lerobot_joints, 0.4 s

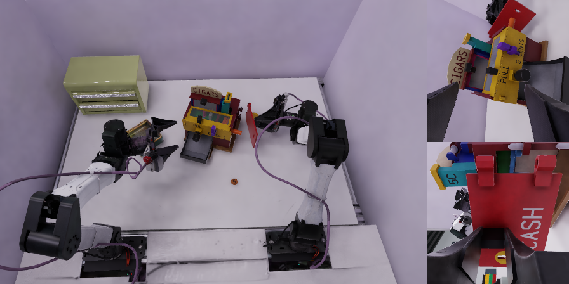R joints -10 130 65 61 -84 85, 430 -205 122, 28 96 -1, 0 -1 -100, 28. L joints -12 77 36 27 66 73, 313 97 213, 19 -98 -10, -51 -1 -86, 86. Camera -156 -6 958, 51 -3 -86, -4 -100 1
{"right_j1.pos": -10.1, "right_j2.pos": 130.4, "right_j3.pos": 65.0, "right_j4.pos": 60.7, "right_j5.pos": -83.5, "right_j6.pos": 85.3, "right_grip.pos": 32, "left_j1.pos": -12.1, "left_j2.pos": 76.5, "left_j3.pos": 35.7, "left_j4.pos": 26.6, "left_j5.pos": 65.8, "left_j6.pos": 72.9, "left_grip.pos": 100}

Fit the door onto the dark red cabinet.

{"right_j1.pos": -8.0, "right_j2.pos": 133.2, "right_j3.pos": 69.0, "right_j4.pos": 63.1, "right_j5.pos": -82.6, "right_j6.pos": 88.5, "right_grip.pos": 0, "left_j1.pos": -12.1, "left_j2.pos": 76.5, "left_j3.pos": 35.7, "left_j4.pos": 26.6, "left_j5.pos": 65.8, "left_j6.pos": 72.9, "left_grip.pos": 100}
